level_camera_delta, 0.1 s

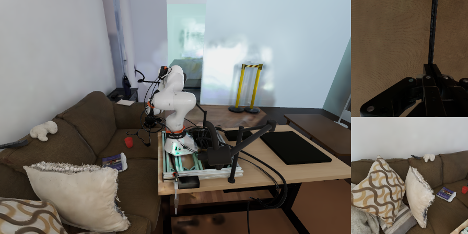R -262 847 1490, -14 99 0, -98 -14 -16, 6. Camera 992, 0 43 90, 100 0 0

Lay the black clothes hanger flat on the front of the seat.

R509513541499503503494
